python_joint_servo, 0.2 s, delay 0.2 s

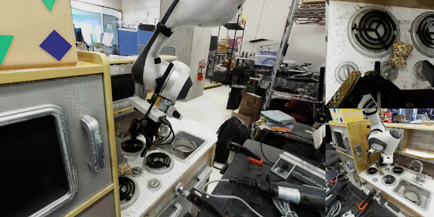R joints -1 48 2 -105 61 150 32, 634 71 179, 16 48 -86, 98 2 20, 67. Camera 237 398 543, 61 -71 -36, -75 -66 5
arm.servo_j([-0.019, 0.836, 0.035, -1.836, 1.056, 2.616, 0.555])
arm.gripper.move(0.067)

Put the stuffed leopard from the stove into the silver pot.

arm.servo_j([-0.020, 0.909, 0.053, -1.754, 1.091, 2.631, 0.622])
